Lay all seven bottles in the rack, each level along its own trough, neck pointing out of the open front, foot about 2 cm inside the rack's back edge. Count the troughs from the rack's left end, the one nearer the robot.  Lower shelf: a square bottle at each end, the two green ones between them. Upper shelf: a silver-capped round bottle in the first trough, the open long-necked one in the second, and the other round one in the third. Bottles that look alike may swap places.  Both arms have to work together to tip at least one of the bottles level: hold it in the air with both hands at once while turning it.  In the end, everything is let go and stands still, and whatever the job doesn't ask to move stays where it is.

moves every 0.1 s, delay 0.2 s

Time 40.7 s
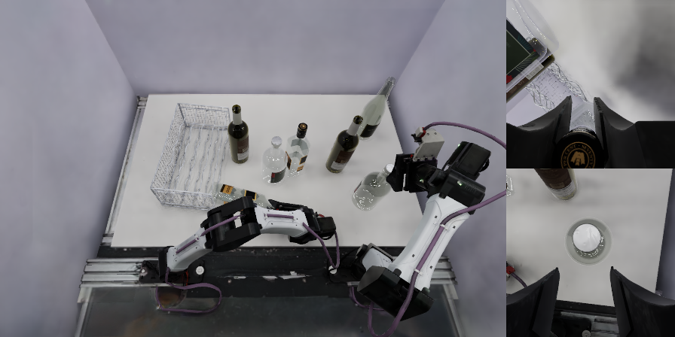C560 R604677343491569572599501512055 L518733346478563575478572434026

R494492504 L494499505500498498490
R488485508500498499500 L488499511500496497490
R478479516500497499500 L481499517500494497490
R470479520499496499500 L477496519500493497490
R474486518 L482491516501495496490
R475490519498500501507 L482489513501496497490
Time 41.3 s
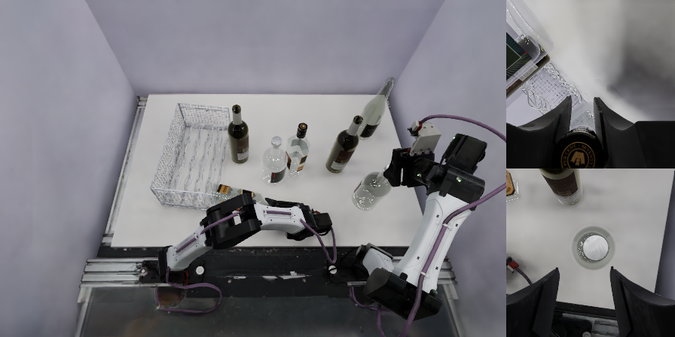C560 R599673346488568572599500517055 L514735349475563574481571432026

R476492522499502501507 L482489511501497497490
R472491524500500500500 L482489511501497497490
R469491526501500500500 L480489512502497497490
R468490527501501500500 L479490513502496496490
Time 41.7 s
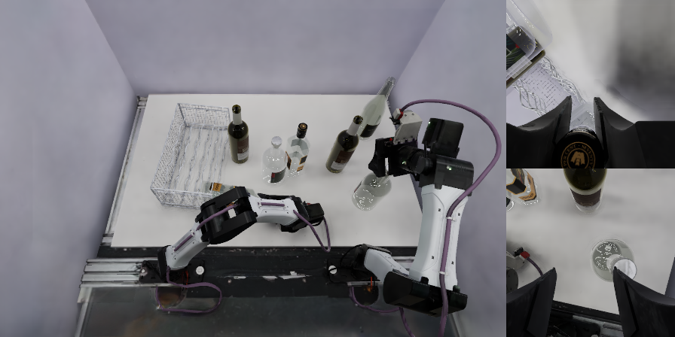C560 R589671352483571569597501523061 L508736354471563572485571431026

R469490527502502500500 L480490512502497496490
R468490527502502499500 L480490511502498496490
R467491527503502499500 L479490509502499496490
R468491526503502499500 L480490507503500496490
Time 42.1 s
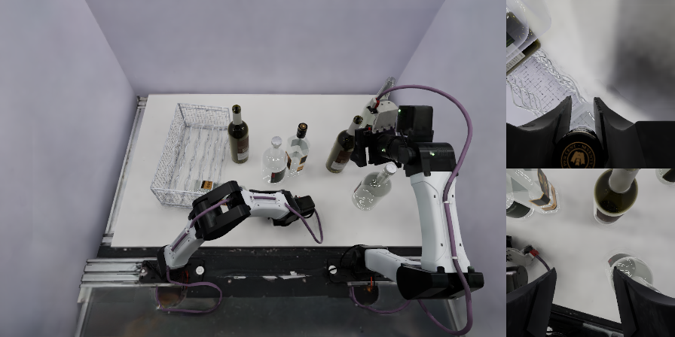C560 R577670359478572566596503529061 L500735357468563570488571431026

R466491526504502500500 L481490506503501495490
R465492526504503500500 L481490506503501495490
R465492525504502500500 L482491507503501495490
R463492525505502500500 L483492507503501495490
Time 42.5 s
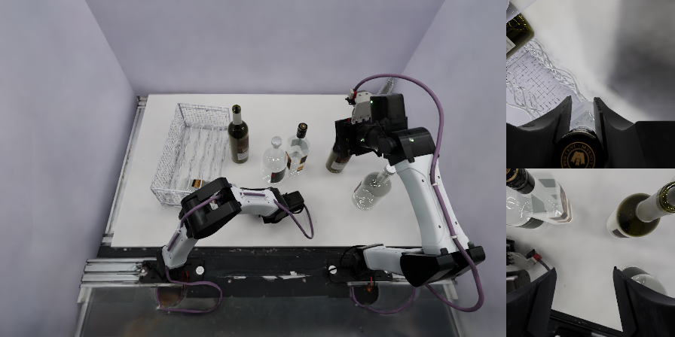C560 R565669365477573564595502532061 L492735359467564570489571430026

R463492524505502500500 L483493506503501495490
R465492522505502500500 L486494505502501494490
R466492521505502500500 L486494505502501493490
R467493521505503500500 L485495507502500492490
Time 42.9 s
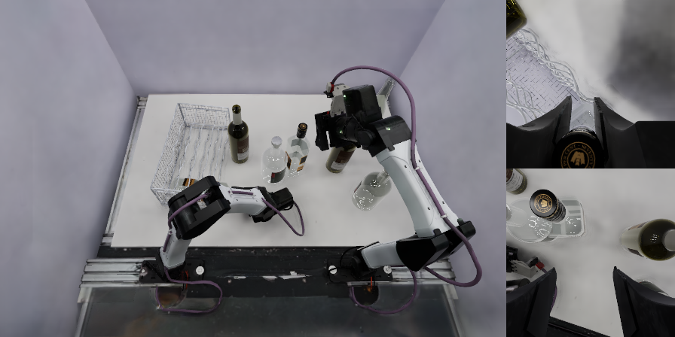C560 R552669372476573564594501534061 L484735360467564570489571430026

R477493515505503500500 L495499506502499489490
R488493510504503500500 L505502505502499487490
R498493506504503500500 L516505503503499485490
R501491505504503500500 L520507502503499483490
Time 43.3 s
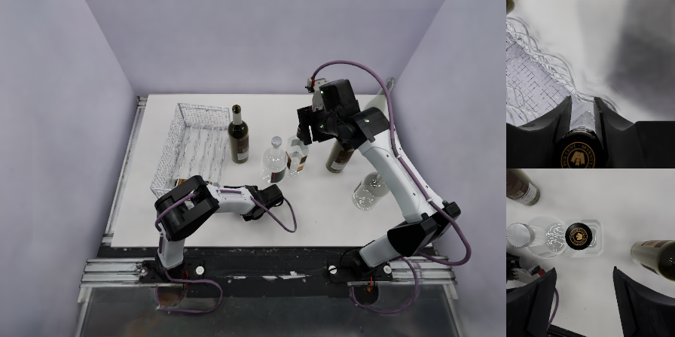C560 R543670376475572564594501535061 L478735361468566568492570429026

R500492504504503500500 L521509501501498483526
R500493504503502500500 L521511499500498483526
R500494504503502500500 L519504492500498483524
R499496502 L518498486500498483500
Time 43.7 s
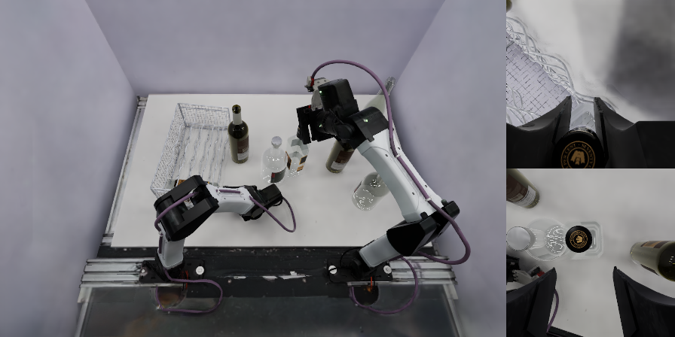C560 R543669377477572566594500533061 L477735361469566568493570429038

R498498501 L516490477500498483500
L513485470499497484500
L508484468499497487500
L502486471499496491500
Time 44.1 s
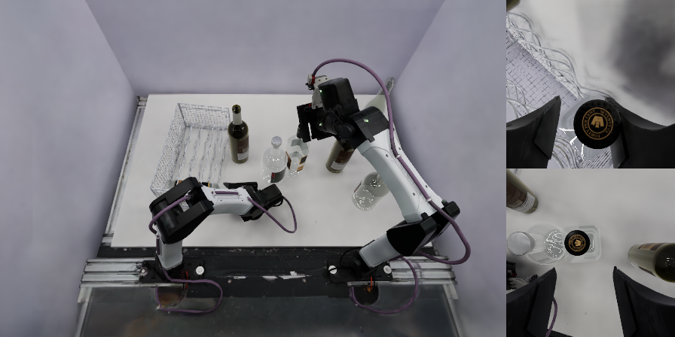C560 R543668377478570568595499532061 L478731358471566569494570429051

L498487477500496493500
L500492482500495493500
L502494486501496493500
L505496488502496492500
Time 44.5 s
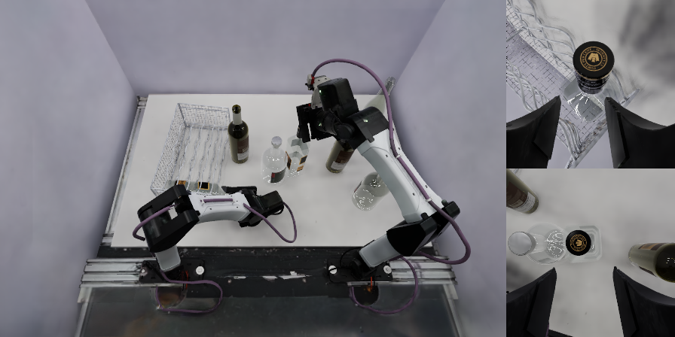C560 R542668377478570568595499532061 L477724352471566569491570429051

L507496490502496491500
L509496492503496490500
L509496493503496489500
L511496494503497488500
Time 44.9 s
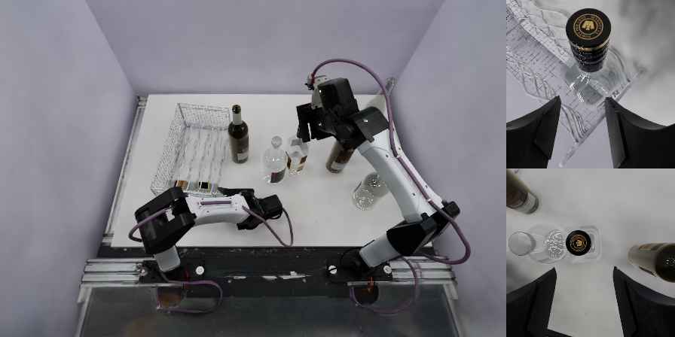C560 R542667377478570568595499532061 L473721349467564569486569429051

L511496494503497488500
L511498495503496488500
L511500495502496488500
L511502496502496488500
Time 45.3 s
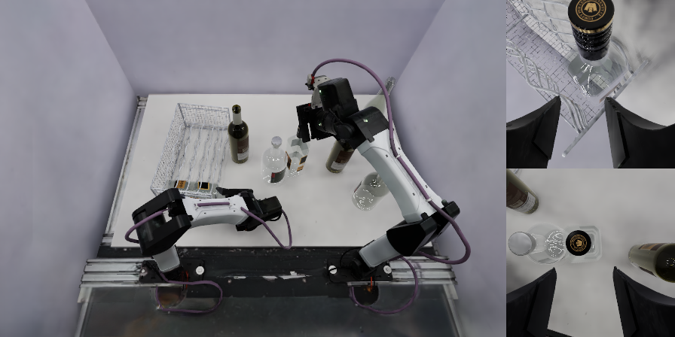C560 R542667377478570568595499532061 L473719348466563570484569430051

L512503496502496488500
L511503496502496488500
L511503496502496488500
L511503497502496488500
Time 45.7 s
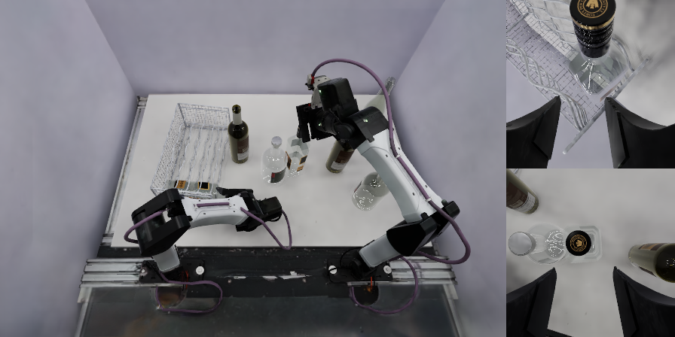C560 R542668377478570568595499532061 L473719348466563570484569430051

L511503498501497490500
L509504499500497492500
L507505499499498494500
L505506499499499496500
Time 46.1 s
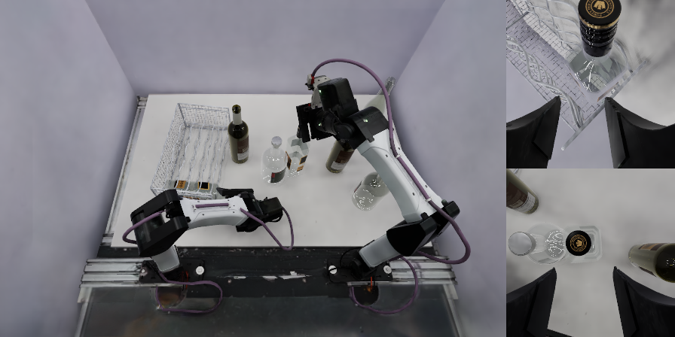C560 R542668377478570568595499532061 L474718347468563571489572431051

L504505499
L502504500
L501503500
hold
